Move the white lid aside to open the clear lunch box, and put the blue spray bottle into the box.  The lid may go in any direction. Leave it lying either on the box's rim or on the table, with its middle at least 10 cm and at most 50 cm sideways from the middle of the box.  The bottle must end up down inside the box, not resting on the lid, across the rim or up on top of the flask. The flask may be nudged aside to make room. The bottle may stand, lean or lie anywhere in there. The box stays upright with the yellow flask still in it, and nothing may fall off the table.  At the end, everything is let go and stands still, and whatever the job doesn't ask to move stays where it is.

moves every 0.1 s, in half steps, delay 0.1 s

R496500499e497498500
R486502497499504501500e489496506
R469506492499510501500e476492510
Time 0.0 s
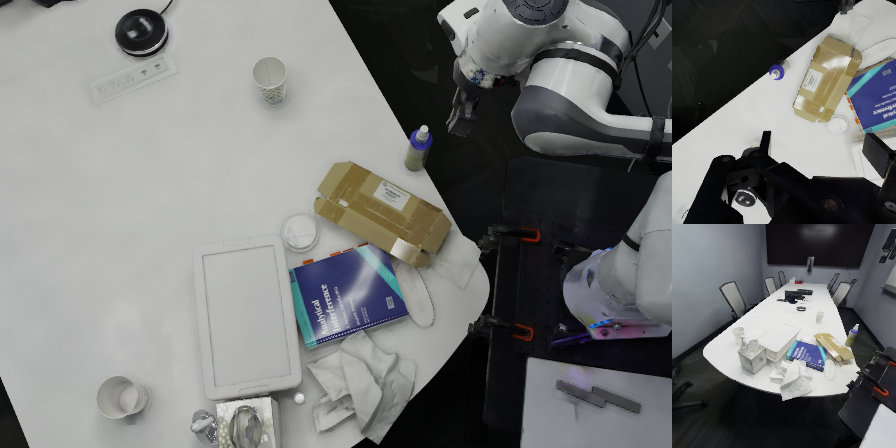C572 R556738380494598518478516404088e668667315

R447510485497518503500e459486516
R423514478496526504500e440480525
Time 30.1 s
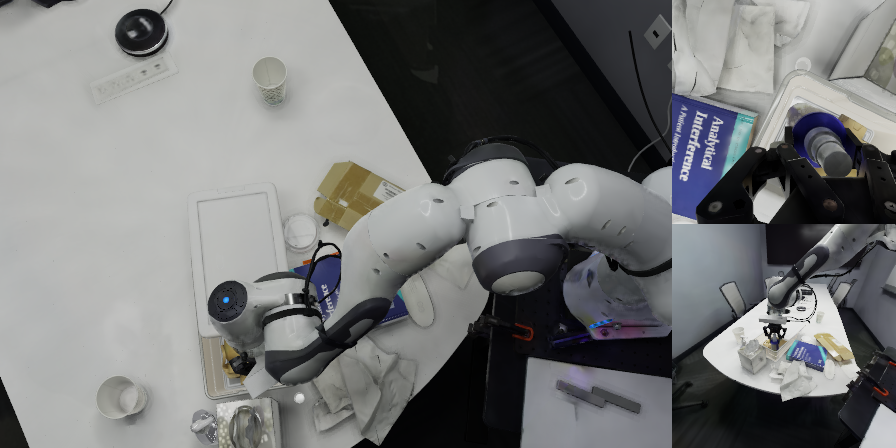C572 R474842286513598483416502446050e564713321

R486508497
R489506497
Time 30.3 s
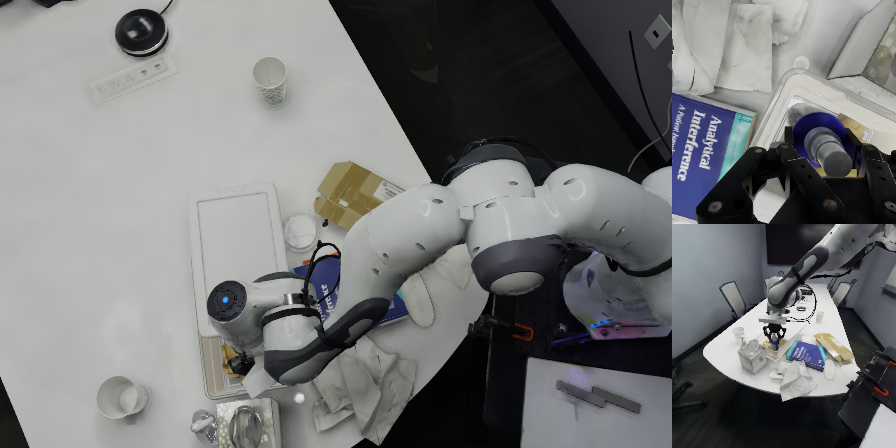C572 R474842286512598483416501446050e564714321

R493504499
R496502499
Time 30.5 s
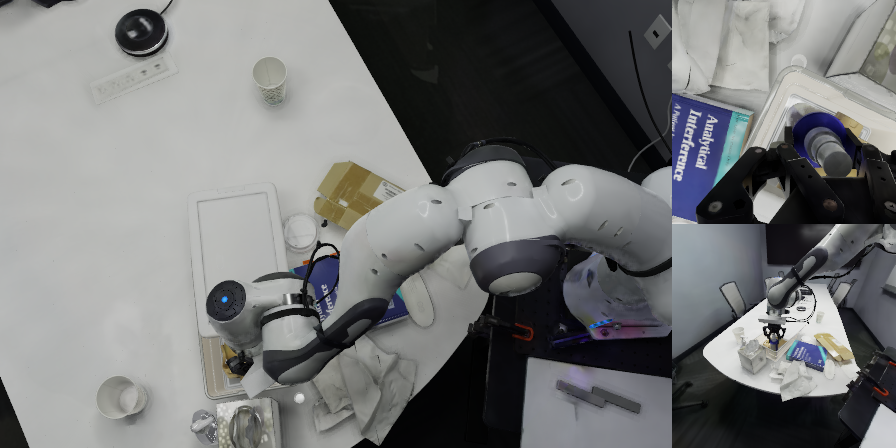C572 R473843286512598482416500446050e563715321

hold
hold
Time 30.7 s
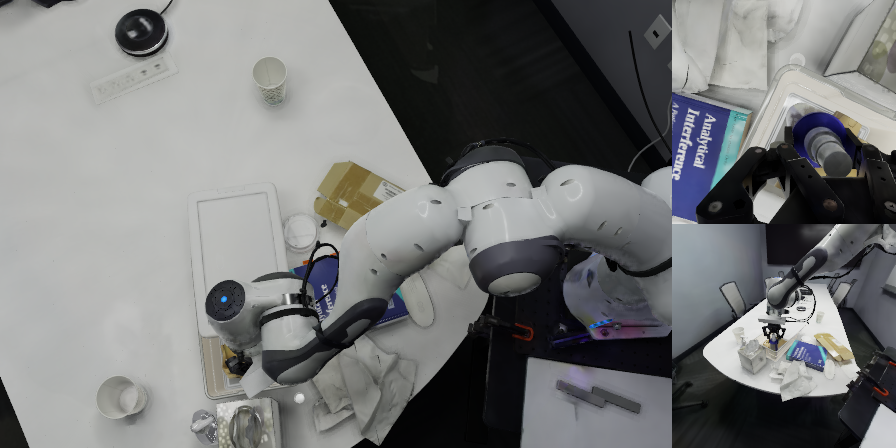C572 R472843286512598482416500446050e563715321

hold
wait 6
R501502499500500500520
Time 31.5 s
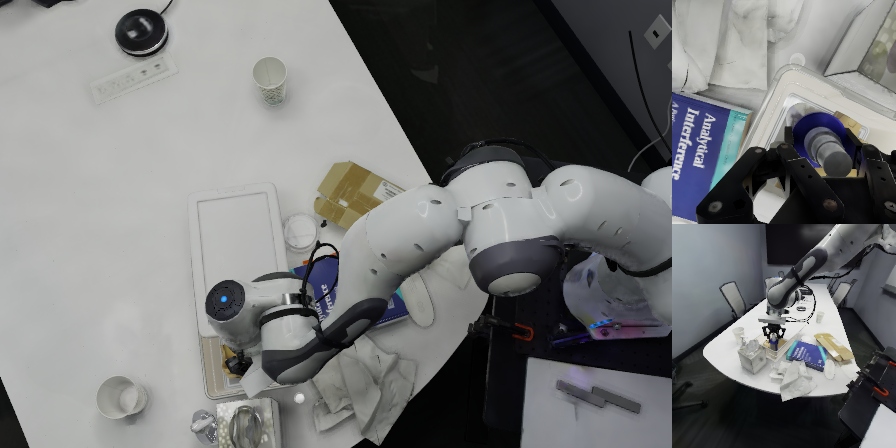C572 R472843286512598482416500446050e563715321

R501502499500500500520
R501500499500500500520
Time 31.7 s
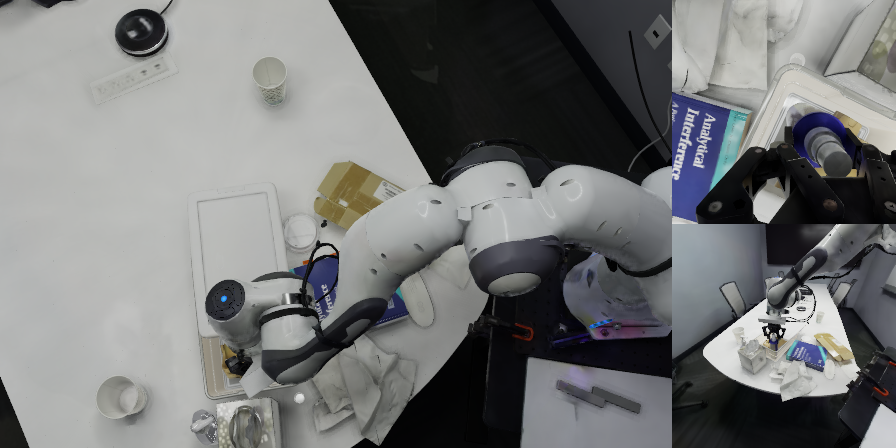C572 R472843286512598482416500446053e563715321

R501500499500500500513
R503480500
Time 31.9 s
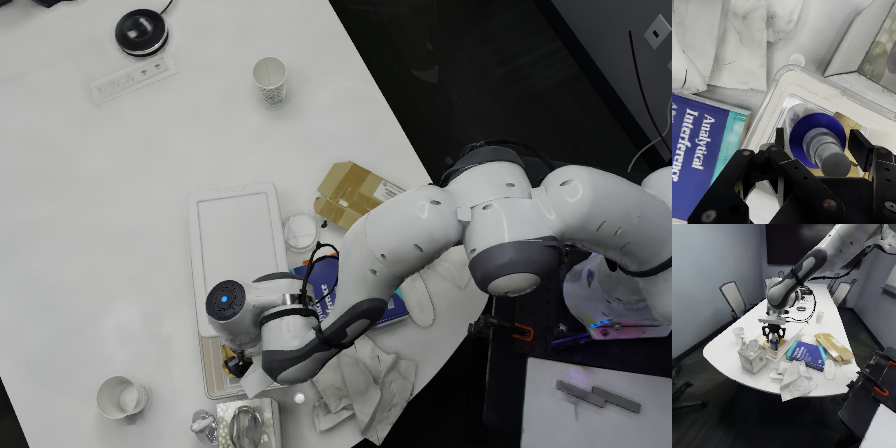C572 R472843286511598482416500446068e563715321

R501462501
R501430501
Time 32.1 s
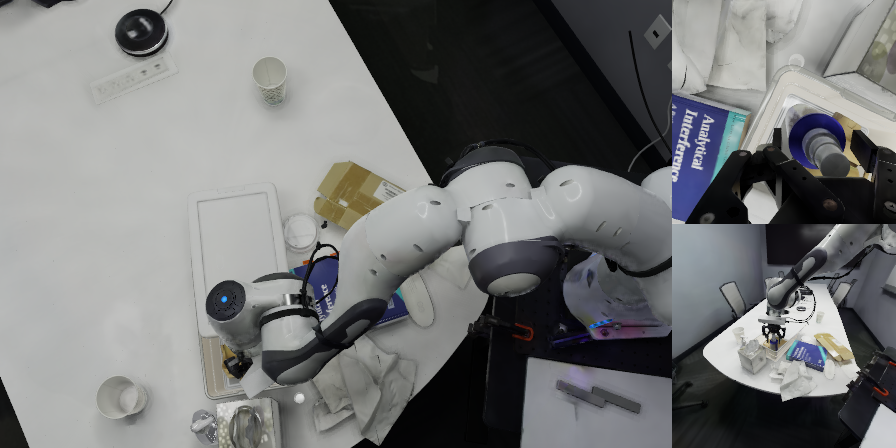C572 R472843286511598482416500446069e563715321

R507402501
R518374504
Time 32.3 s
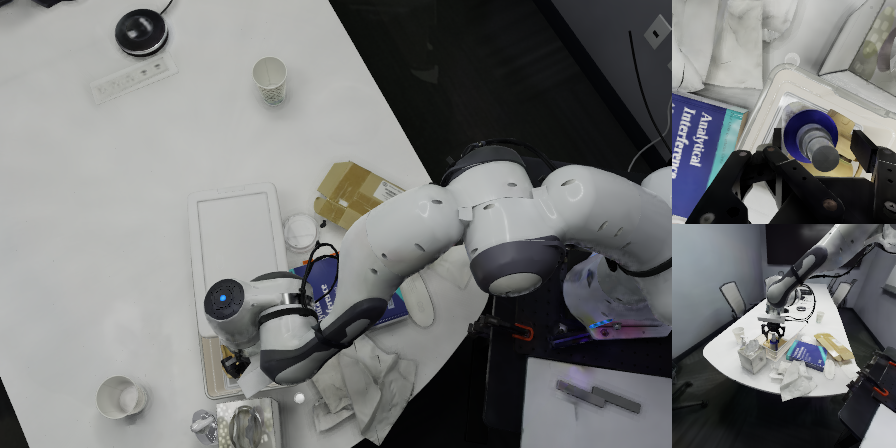C572 R470840286510598481416498446069e564714321

R531356505
R552364509503500494500
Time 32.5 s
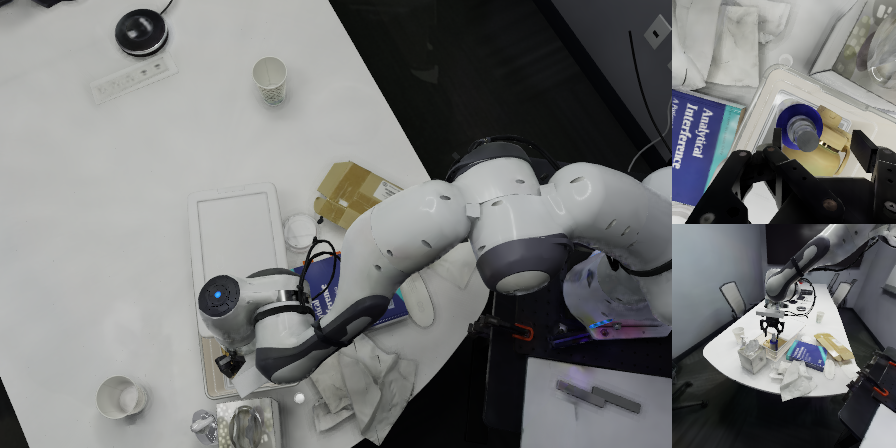C572 R469832285509598481416497446069e565710321

R572378515501500493500
R572418515501500493500
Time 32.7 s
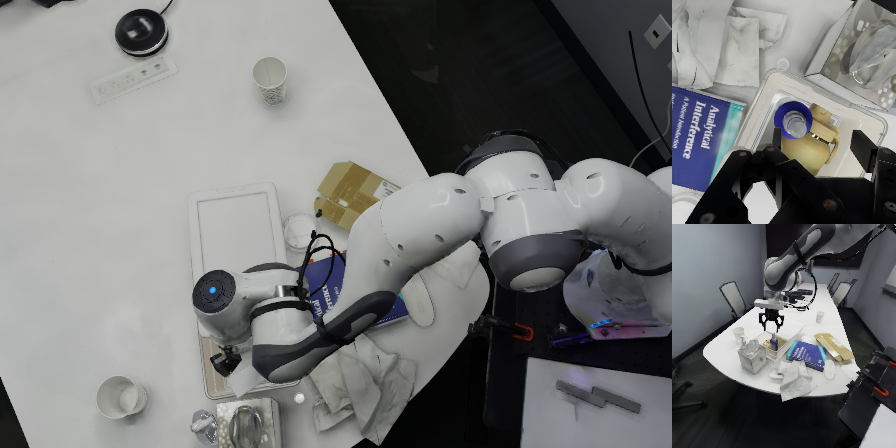C572 R469822285508598481416497446069e568704321

R565454516501500493500
R553478515501500493500
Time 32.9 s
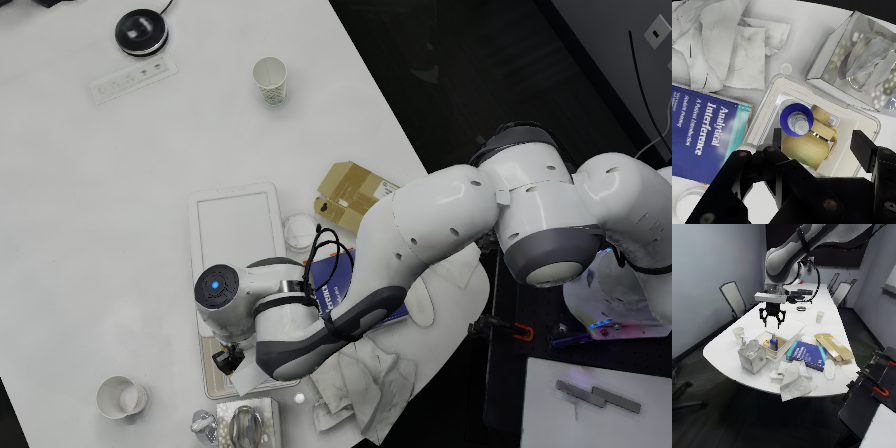C572 R471816285509598481416497446069e571699321

R545492511501500493500
R537494508501500493500
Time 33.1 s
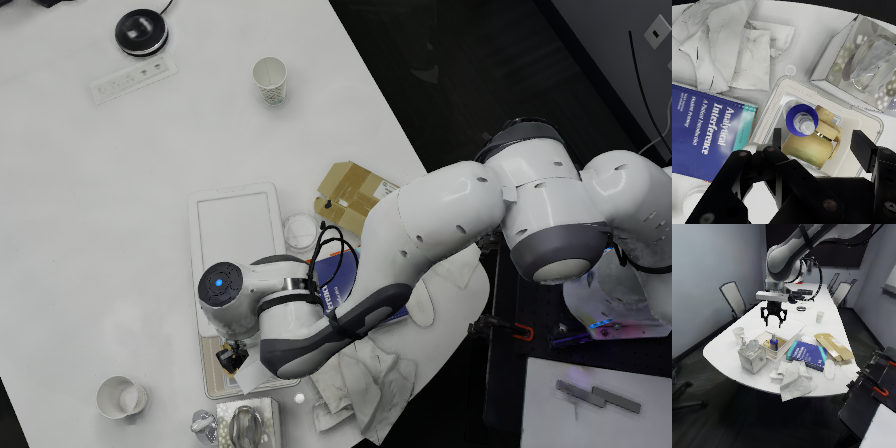C572 R473815286509598482416498446069e572698321

R533490507
R527488507
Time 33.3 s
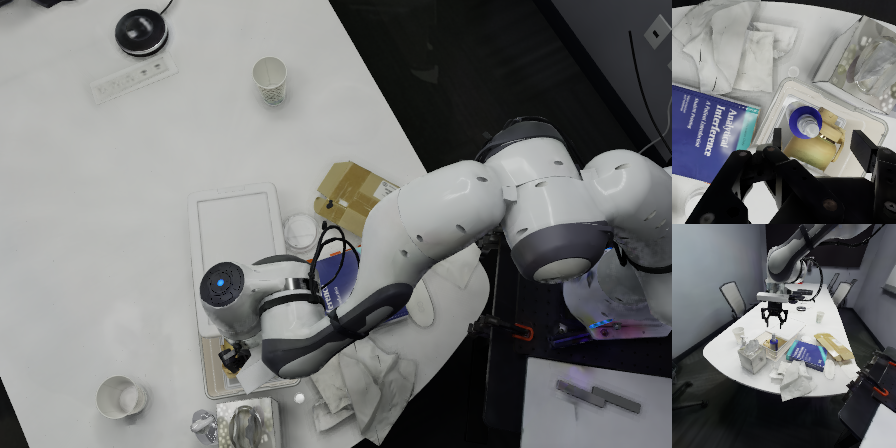C572 R474816286510598481416499446069e572697322

R520488505
R511490506
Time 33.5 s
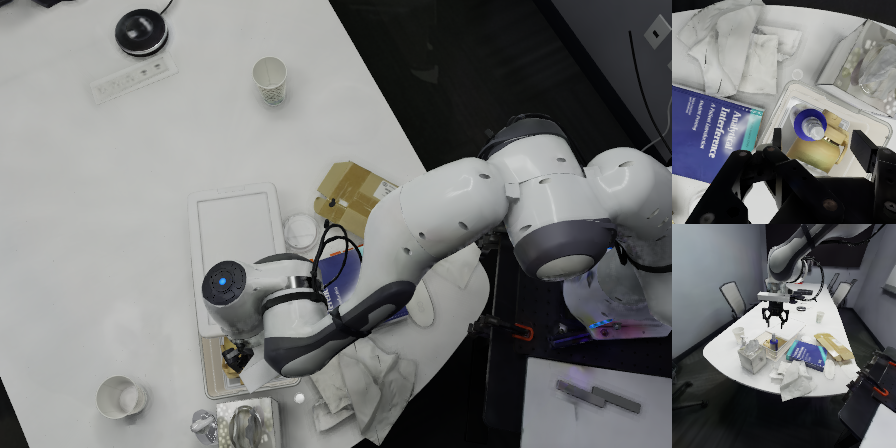C572 R476815286511598481416499446069e573696322

R506496503
hold
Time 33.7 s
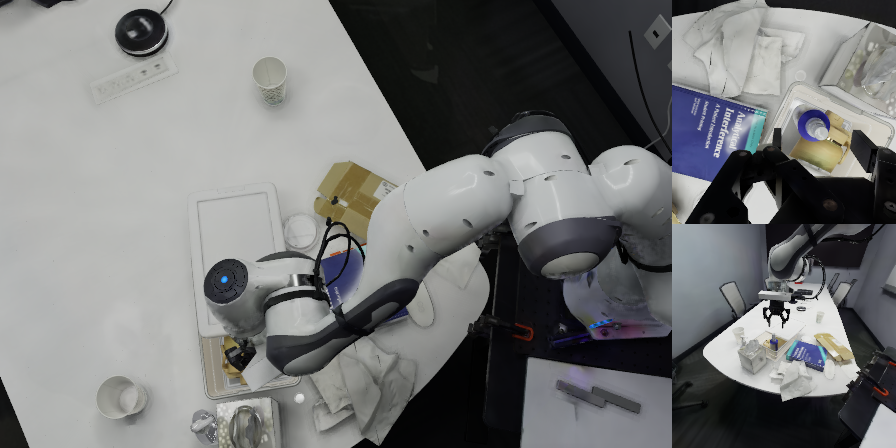C572 R477814287512598482416500446069e574695322

R497504500
R497506500
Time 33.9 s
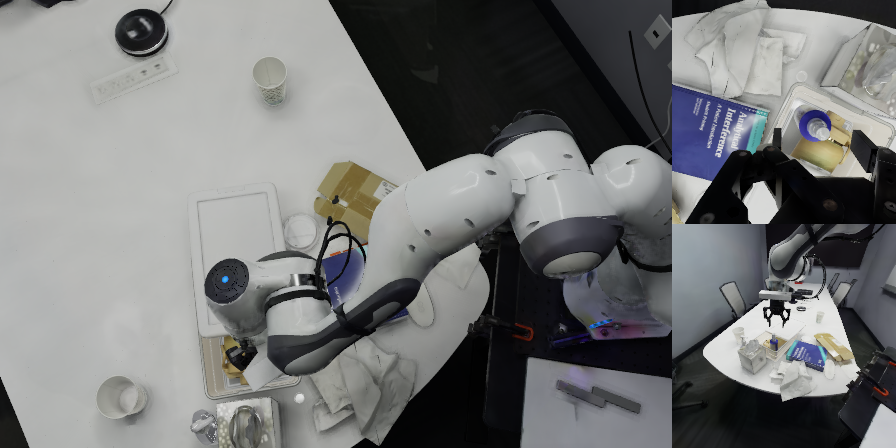C572 R478814287512598482416500446069e574695322

R494504500
R494504500
R494504500
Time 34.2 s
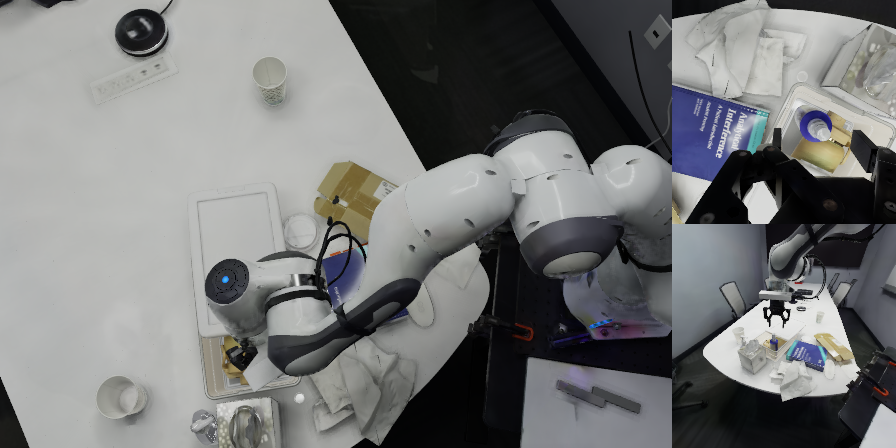C572 R478814287512598482416500446069e574695322

R494504500
R494504500
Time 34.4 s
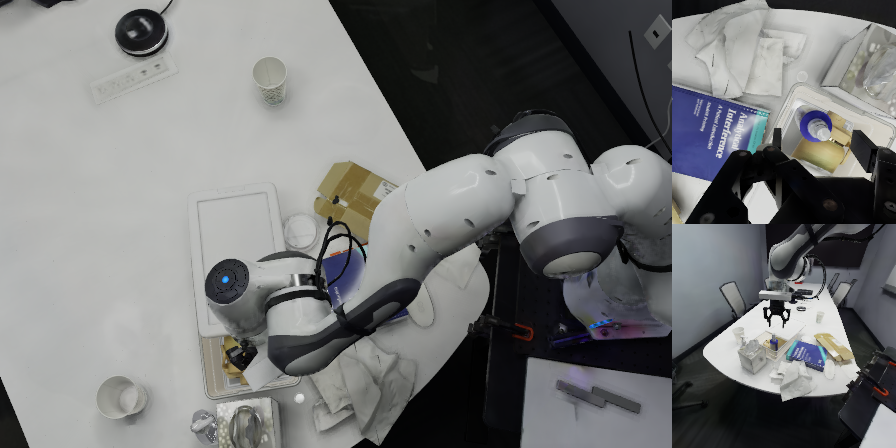C572 R478814287512598482416501446069e574695322

R494504500
R494504500
R494504500
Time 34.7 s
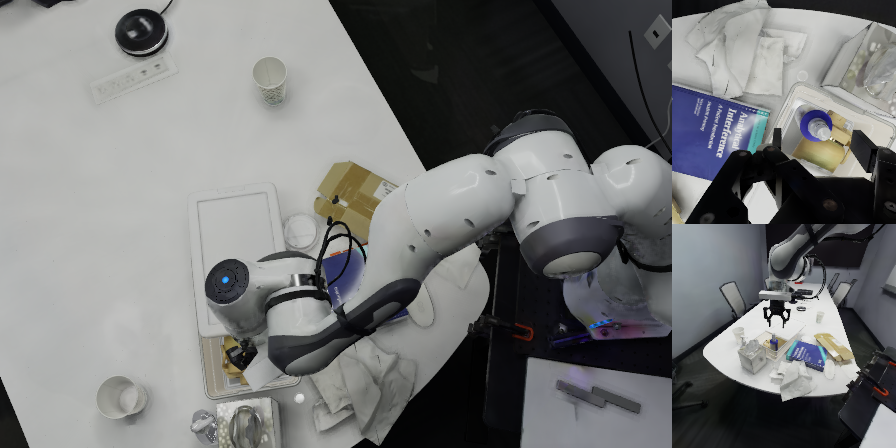C572 R478814287512598482416501446069e574695322

R494502497
R494502497
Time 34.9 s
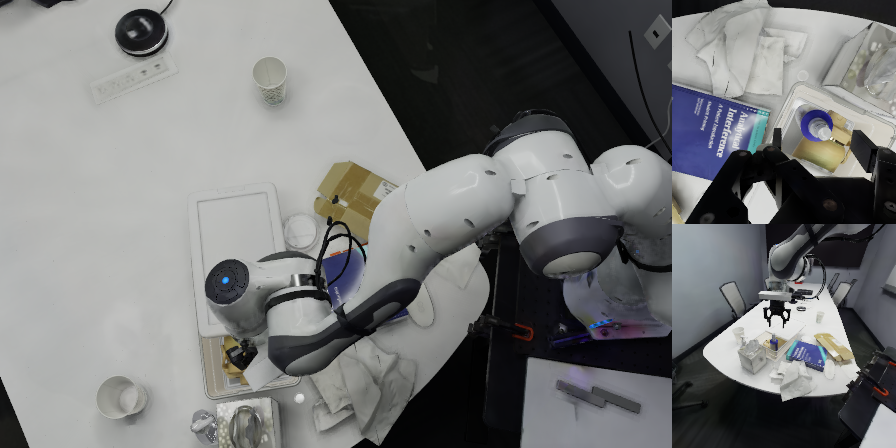C572 R478814287512598482416501446069e574695322

R493500499
R493500499
R496500499
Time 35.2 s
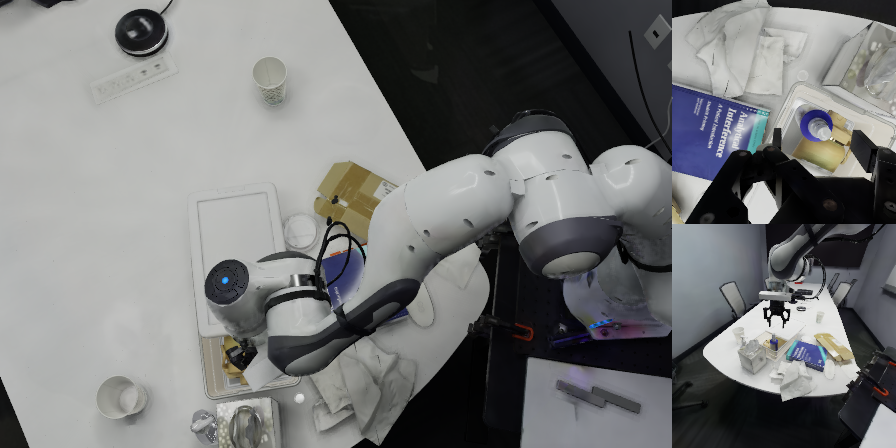C572 R478814287512598482416501446069e574695323

hold
hold
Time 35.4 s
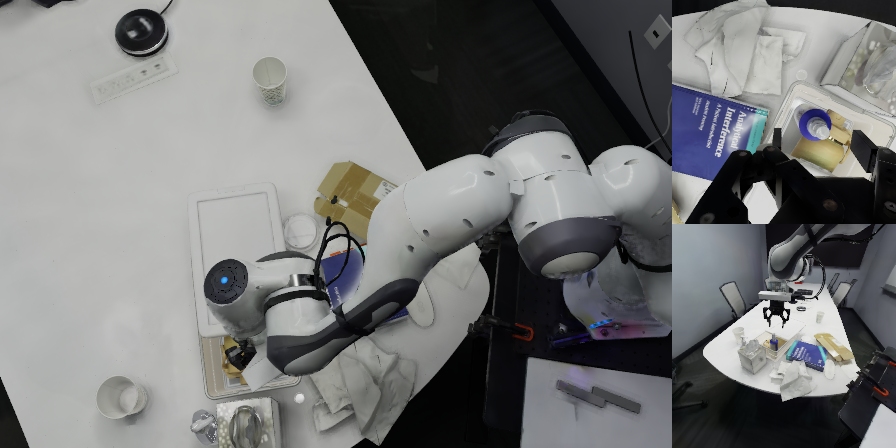C572 R477814287512598482416500446069e574695323

hold
hold
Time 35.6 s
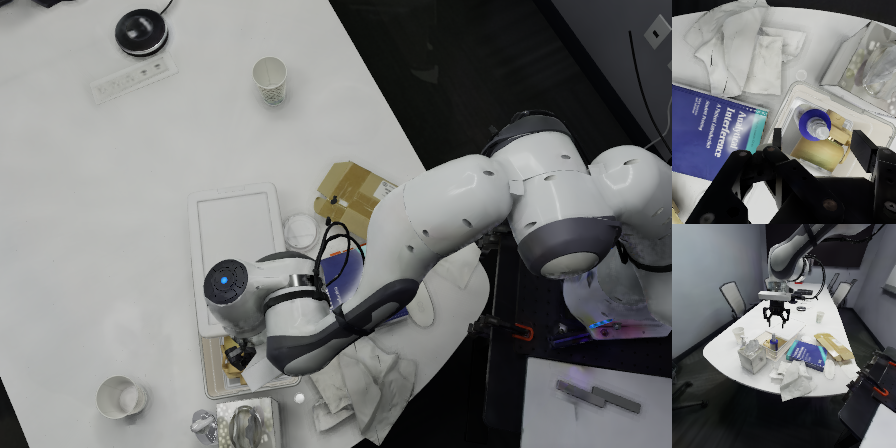C572 R477814287512598482416500446069e574695323

done
